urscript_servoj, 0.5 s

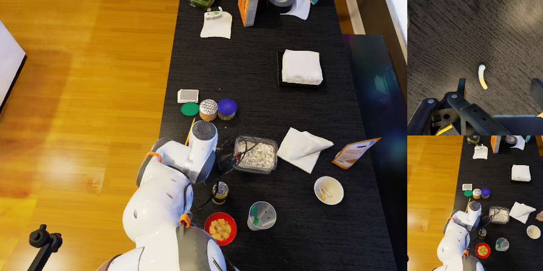R joints 66 35 -41 -120 44 144 -60, 530 255 118, 4 6 -100, -83 56 0, 78. Camera 170 128 1137, 43 13 -89, 29 -96 0
servoj([1.1564, 0.6192, -0.7082, -2.0872, 0.7638, 2.5070, -1.0528])
rq_move(27)

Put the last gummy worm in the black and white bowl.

servoj([1.1010, 0.7801, -0.6738, -1.8824, 0.7356, 2.4113, -1.0599])
